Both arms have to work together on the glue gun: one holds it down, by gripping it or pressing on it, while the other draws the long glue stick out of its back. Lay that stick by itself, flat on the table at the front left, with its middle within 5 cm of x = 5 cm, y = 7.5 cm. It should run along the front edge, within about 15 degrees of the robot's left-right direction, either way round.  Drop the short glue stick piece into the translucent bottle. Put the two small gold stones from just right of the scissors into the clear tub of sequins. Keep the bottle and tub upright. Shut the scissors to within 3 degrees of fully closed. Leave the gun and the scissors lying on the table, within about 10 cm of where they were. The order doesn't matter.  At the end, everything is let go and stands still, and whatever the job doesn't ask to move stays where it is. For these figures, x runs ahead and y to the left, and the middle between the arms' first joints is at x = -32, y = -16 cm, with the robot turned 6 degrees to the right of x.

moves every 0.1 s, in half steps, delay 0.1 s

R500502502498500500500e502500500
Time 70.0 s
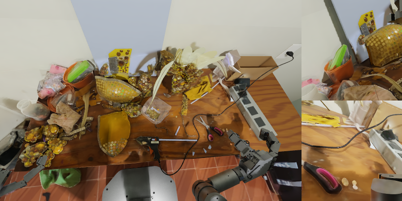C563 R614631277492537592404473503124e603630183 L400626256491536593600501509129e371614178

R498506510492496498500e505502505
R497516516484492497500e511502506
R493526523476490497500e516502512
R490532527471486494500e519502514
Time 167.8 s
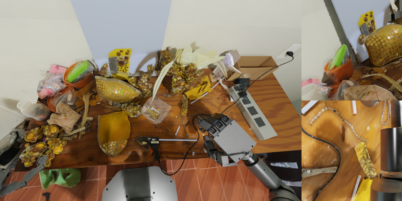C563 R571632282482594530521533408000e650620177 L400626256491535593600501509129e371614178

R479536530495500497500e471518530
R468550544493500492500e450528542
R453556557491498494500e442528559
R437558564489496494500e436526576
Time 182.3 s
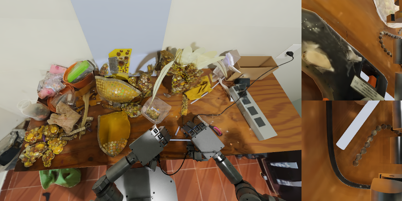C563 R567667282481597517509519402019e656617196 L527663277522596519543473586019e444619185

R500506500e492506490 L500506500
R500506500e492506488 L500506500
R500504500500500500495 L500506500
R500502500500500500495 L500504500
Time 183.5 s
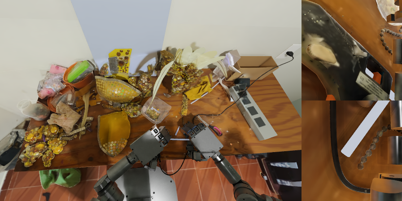C563 R567669282481597517509519402012e655618195 L528664277523595520542472586015e445618188

R502504500
R500504500500500500491
R500502500500500500490
hold
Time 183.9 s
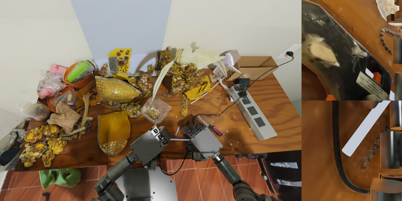C563 R567670282481597517509519402000e655618195 L528664277523595520542472586015e445618188

hold
hold
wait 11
L498502500500500502505
L498502500
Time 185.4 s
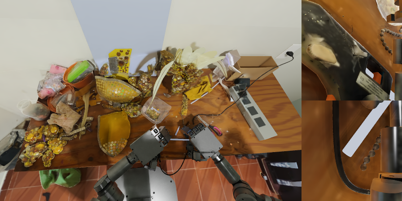C563 R567670282481597517509519402000e655618195 L528664277523595520543472586015e445618188

hold
hold
hold
R506496501510500500500
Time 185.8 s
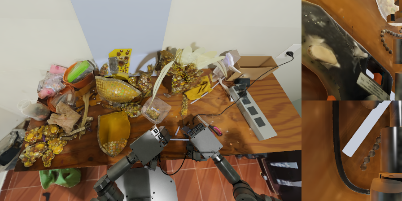C563 R567670282481597517509519402000e655618195 L528664277523595520543472586015e445618188

R512490503520500500500
R520492502515500499500
R527496500
R529498500502500498500
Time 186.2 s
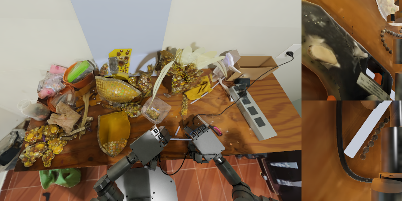C563 R570669282481595525509527404000e657617195 L528664277523595520543472586015e445618188

R529496500
R516498500e506496489
R518498500e506496489
R525498499
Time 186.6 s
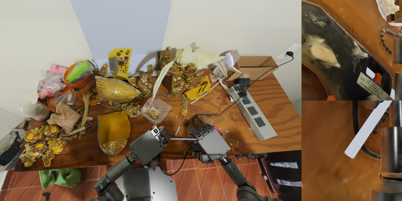C563 R575668282481595526509528405000e660615195 L528664277523595520543472586015e445618188

R529496500
R529496500
R518498500
R518496500
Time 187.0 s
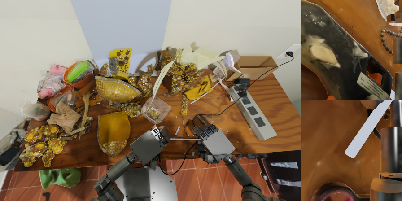C563 R580667282482595526509528405000e663612194 L528664277523595520543472586015e445618188

R522492501
R524494501
R516496500
R510488500 L500490500500500500516
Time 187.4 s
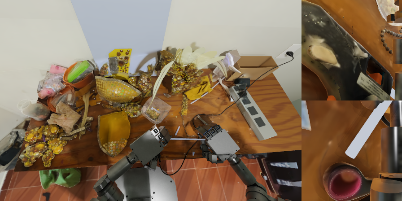C563 R585666282482595526509528405000e666610194 L528664277523595520543472586015e445618187

R508480500 L500478500500500500516
R506478499 L500474500500500500510
R504480499 L500476500
R506480499 L498474500
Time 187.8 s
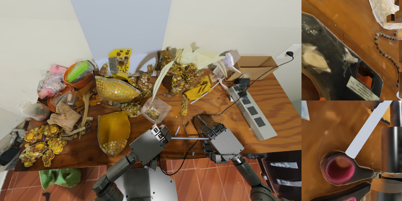C563 R586661282481594527509529405000e668608194 L528659277522596519543473586031e444620185

R506478499 L498474500
R504480499 L500478500
R502492500 L500488500
hold
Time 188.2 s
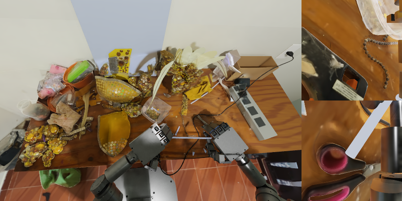C563 R587658282481594527509529405000e670606194 L527655277522596519543472586031e442621183

hold
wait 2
L498498491e500502490
L494494472496498499500e498508461
L486490450494496499500e496512432
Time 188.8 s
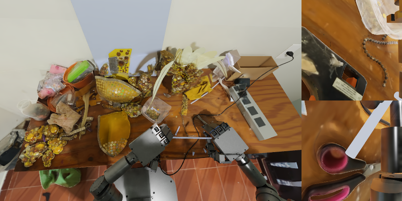C563 R587658282481594527509529405000e670605194 L527654275523596518542473587031e442621178

L478486442494494499500e496512417
L473486447494494499500e497506421
L479490465496496501500e499502447
L491498486e499500477
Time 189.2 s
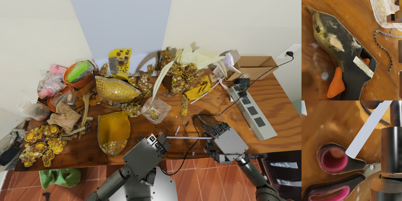C563 R587658282481594527509529405000e670605194 L523651264523596515539476589031e441623166

L499502496
L500500500
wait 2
L494498501498498500500e503498495
L481490504496494501500e506498483
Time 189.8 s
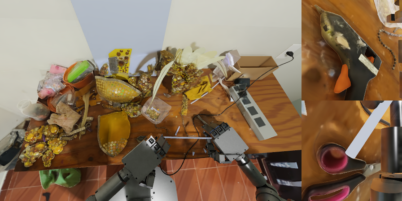C563 R587658282481594527509529405000e670605194 L522650264523596515538477589031e442623163

L459480509493488503500e506496473
L437474515493480505500e508494463
L419474515490474506500e509492457
L409472515490472506500e509490457
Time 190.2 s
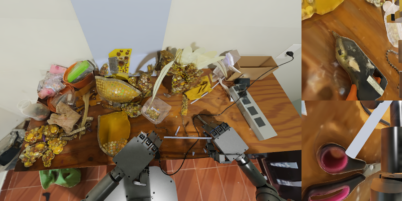C563 R587658282481594527509529405000e670605194 L510645267519598511526484595031e443622157

L407476514492472507500e509490461
L418482509495476505500e507492469
L448490503497484503500e505494479
L479496502500494502500e502498492
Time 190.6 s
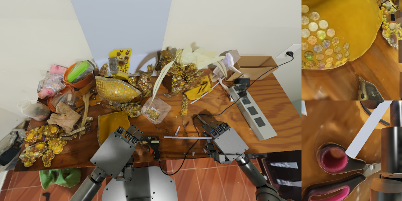C563 R587658282481594527509529405000e670605194 L493641269514598511510488599031e444620151

hold
hold
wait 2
R489500495e493508492
R460504485498498502500e476528476
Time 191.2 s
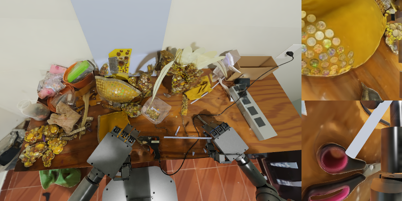C563 R586658282482595527509529405000e668608192 L493641269514599510510488599031e445620150

R428506474495494503500e452550459
R404502469493494505500e430562444
R400492472493494505500e414564436
R405484475495494505500e405556436
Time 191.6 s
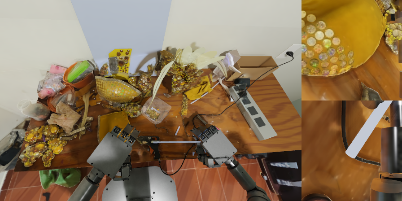C563 R568658276478595522513525404000e657617183 L493641269514599510510488599031e445620150

R420480483e406544443
R443482490498498500500e422530456
R466488495e451516473
R488494497e480506489
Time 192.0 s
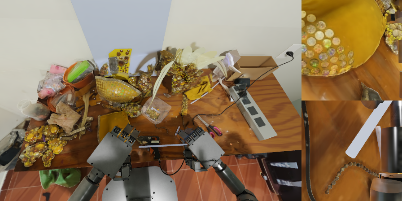C563 R556655274478595520515524404000e642624174 L493641269514599510510488599031e445620150

hold
hold
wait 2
R492500498e491502496
R471504492e464510486
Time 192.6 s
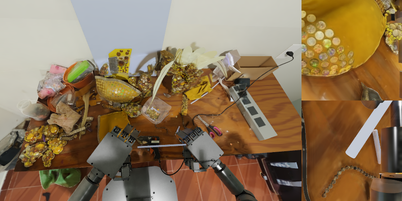C563 R556655274478595520514524404000e639625172 L493641269514599510510488599031e445620150

R448504487498500500500e430516472
R428502484496500499500e401516464
R415496486496498499500e381510464
R412488491496498499500e372500468
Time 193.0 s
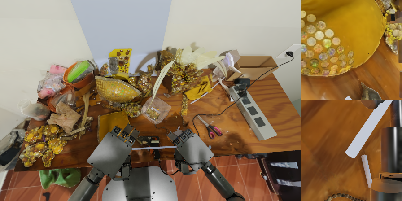C563 R541655270478596518516521404000e621627167 L493641269514599510510488599031e445620150

R418482499499500496500e373490474
R430478503498502498500e381482480
R440476501493500505500e408480488
R466484505e446486496
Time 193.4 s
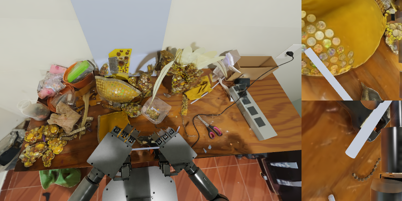C563 R526651271480597516516519403000e601625162 L493641269514599510510488599031e445620150

R489494504e480494500
hold
hold
hold
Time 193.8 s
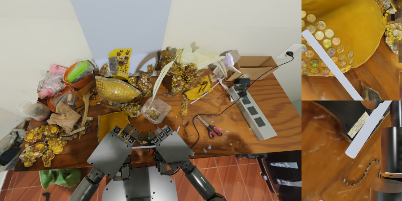C563 R525650271480597516516519403000e595624162 L493641269514599510510488599031e445620150

hold
L502508498e504498501
L508526502498502498500e512496503
L512542503497502493500e519494508
L511546505500498492500e521492509
L507542506500496492500e519494508
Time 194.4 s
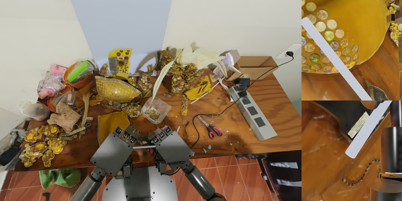C563 R525650271480597516516519403000e595624162 L495648270516598511510488599031e447619151

L503528505499496494500e513496507
L502510502e505498503
hold
hold
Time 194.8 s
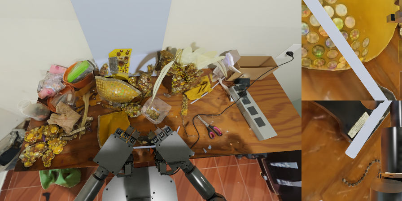C563 R525650271480597516516519403000e595624162 L495652270518598510508488599031e449618152

hold
hold
L500500500500500500467
L500500500500500500467
hold
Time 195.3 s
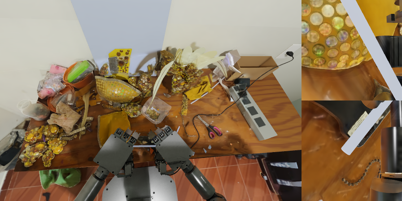C563 R525650271480597516516519403000e595624162 L495652270518598510508488599000e449618152

hold
hold
hold
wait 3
L500500500500500500534
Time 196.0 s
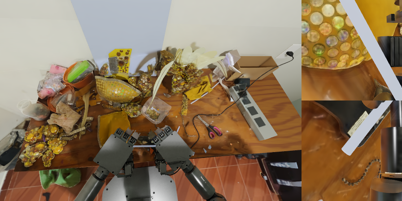C563 R525650271480597516516519403000e595624162 L495652270518598510508488599000e449618152

L500500500500500500534
L500500500500500500519
hold
hold
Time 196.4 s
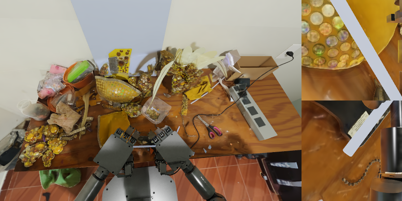C563 R525650271480597516516519403000e595624162 L495652270518598510508488599031e448619152

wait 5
L498490500499504504500
L498480502500508510500
L497488503502504509500
L498496502
hold
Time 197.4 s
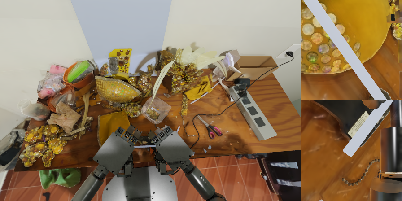C563 R525650271480597516516519403000e595624162 L495649271514598510511488599031e445621152

hold
hold
L500500500500500500477
L500500500500500500477
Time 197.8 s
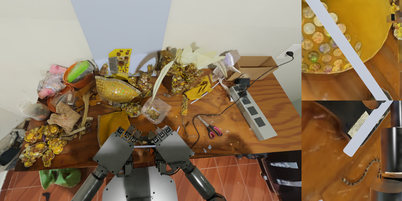C563 R525650271480597516516519403000e595624162 L495649270514598510511488599005e445620152

L500500500500500500509
hold
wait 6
L500500500500500500492
L500500500500500500492
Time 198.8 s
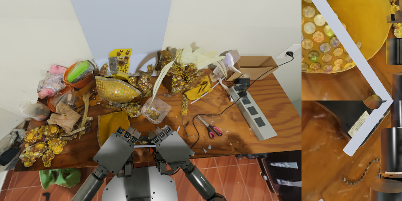C563 R525650271480597516516519403000e595624162 L495650270514598510511488599004e445620152

hold
hold
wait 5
R500500500500500500526
R500500500500500500526
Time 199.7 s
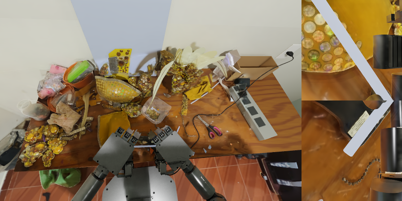C563 R525650271480597516516519403010e595624162 L495650270515598510512488599000e445620152

R500500500500500500515
hold
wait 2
R500488500
R500476500
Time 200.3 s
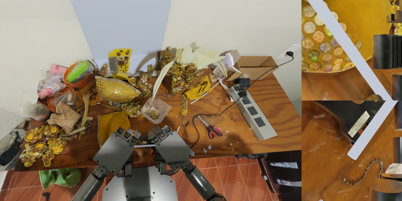C563 R525650271480597515516519403024e594623162 L495650270515598510512488599000e445620152

R504472501
R508474500
R510474500
R510474502
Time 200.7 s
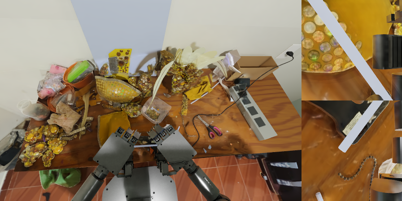C563 R526644271480597516516519403024e590621160 L495650270515598510512488599000e445620152

R510474502
R510474500
R506486501
hold
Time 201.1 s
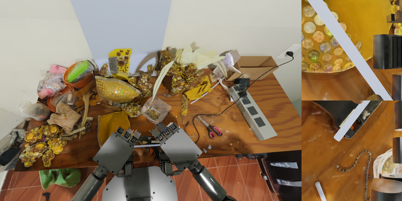C563 R528639271480597516516519403024e586620159 L495650270515598510512488599000e445621152

hold
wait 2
L488504499e494504499
L449510499497496495500e481508492
L403514493497494493500e469510481
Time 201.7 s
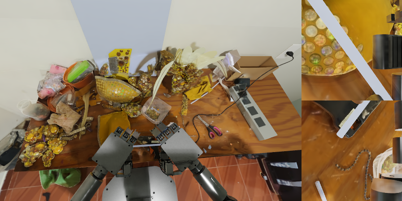C563 R528639271480597516516519403024e586619159 L491650270516598509510489599000e443621151

L372514484499494496500e461512473
L362506474e453512469
L368496465e450510469
L388490459501502504500e452508469
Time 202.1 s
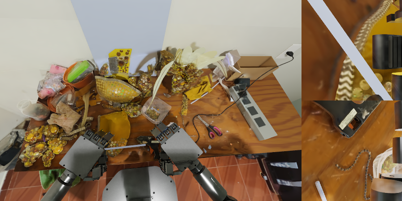C563 R528639271480597516516519403024e586619159 L463651266519598509507490599000e435623147

L418490462499504506500e458504475
L452494475499504506500e474502486
L484498490e489500494
hold
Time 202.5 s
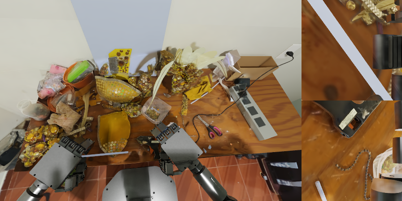C563 R528639271480597516516519403024e586619159 L451650261516598508509490599000e429624143

hold
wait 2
L485522495500502502500e497502503
L447568482499504504500e492506508
L416590473502502502500e487510513
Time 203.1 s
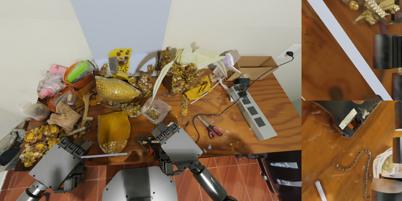C563 R528639271480597516516519403024e586619159 L447656259514599508511491599000e428625143

L427564476504500501500e487508512
L468524489e494504507
L495504497
hold
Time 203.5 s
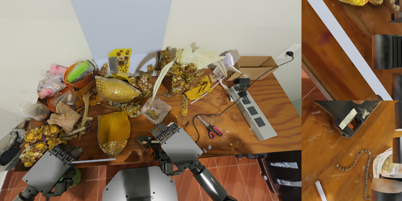C563 R528639271480597516516519403024e586619159 L437665255513599509511489599000e426626145

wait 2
L498502502
L496506501500502500500
L496506501
L496504499
L498504500
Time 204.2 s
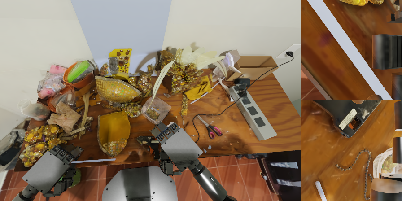C563 R528639271480597516516519403024e586619159 L437666256514599509512489599000e425626146

L498504502500502500500
L498504502
L498504500
L498504500
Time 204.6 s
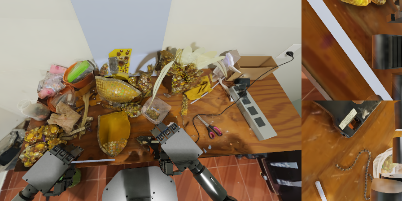C563 R528639271480597516516519403024e586619159 L437667256514599509513489599000e424626146

L498504502500502500500
L498504502
L498504500
L498504500
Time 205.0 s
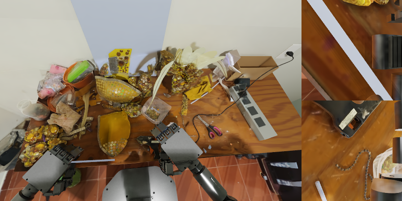C563 R528639271480597516516519403024e586619159 L436667256514599509514489598000e424627147

L498504500
L498504500500502500500
L498504500
hold
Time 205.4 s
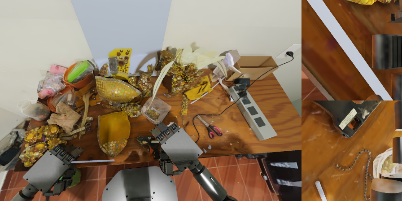C563 R528639271480597516516519403024e586619159 L436668256514599509515489598000e423627147

hold
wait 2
L500500500500500500514
L500500500500500500513
L500500500500500500508
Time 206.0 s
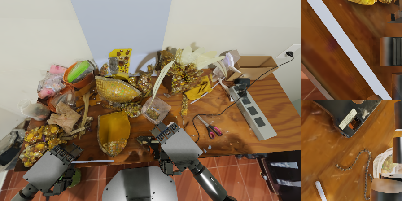C563 R528639271480597516516519403024e586619159 L436668256514599509515489598010e423627147

hold
hold
hold
L500500500500500500508
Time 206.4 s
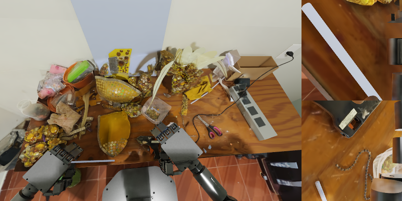C563 R528639271480597516516519403024e586619159 L436668256514599509515489598010e423627147

L500500500500500500508
L500500502500500500505
hold
hold
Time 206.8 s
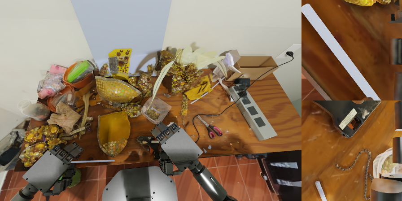C563 R528639271480597516516519403024e586619159 L436668256514599509515489598015e423627147

hold
L500498500500500500509
L500496500500500500509
L500498500500500500505
hold
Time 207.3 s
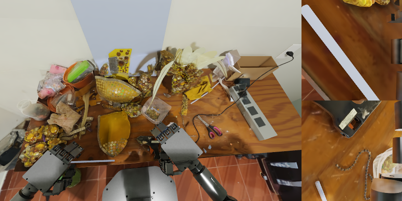C563 R528639271480597516516519403024e586619159 L436668256514599509515489598022e423627147

hold
hold
L500488500500500500508
L500476500500500500508
L500476500
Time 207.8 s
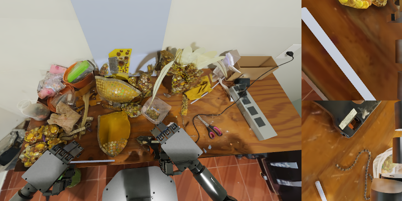C563 R528639271480597516516519403024e586619159 L436665256514599509515489598029e423627147

L498476500500500500540
L498474500500500500540
L500472500500500500520
L500472500
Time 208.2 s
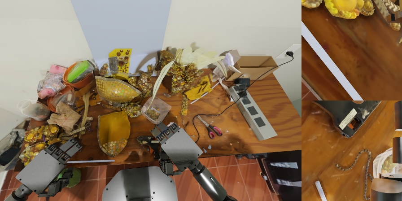C563 R528639271480597516516519403024e586619159 L436660256515599509515489598068e422626145

L500472500
L500472500
L498478500
L498490500
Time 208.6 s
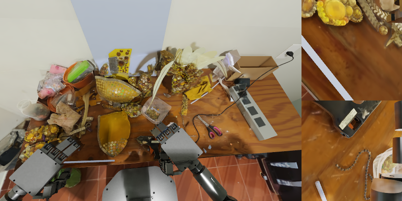C563 R528639271480597516516519403024e586619159 L436654256515599509515489598069e421626144

hold
hold
hold
R500496502502502500500e498500500
R497486512505504503500e500500502
